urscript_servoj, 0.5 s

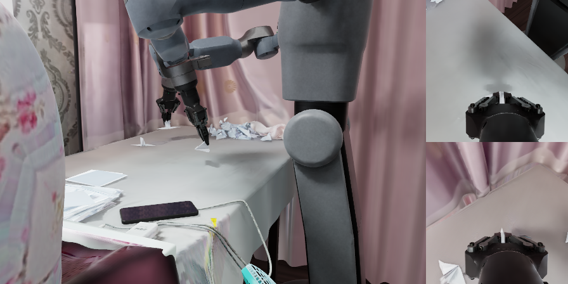R joints 8 60 -51 74 130 -4 81, 642 -243 67, 36 -34 -87, -63 -77 4, 8. L joints -10 -46 59 -107 -5 19 74, 320 52 71, -23 -25 -94, -75 66 0, 11. Camera -148 1044 294, 40 -89 -20, -91 -41 0
servoj([0.1334, 1.0495, -0.8859, 1.2868, 2.2677, -0.0645, 1.4217]) # right
rq_move(235) # right
servoj([-0.1735, -0.8046, 1.0265, -1.8705, -0.0959, 0.3367, 1.2904]) # left
rq_move(227) # left

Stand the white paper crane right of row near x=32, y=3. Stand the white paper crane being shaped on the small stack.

servoj([0.1393, 1.0270, -0.9092, 1.3712, 2.2578, -0.1160, 1.3914]) # right
rq_move(240) # right
servoj([-0.1813, -0.7756, 1.0218, -1.8639, -0.1133, 0.3311, 1.2847]) # left
rq_move(233) # left
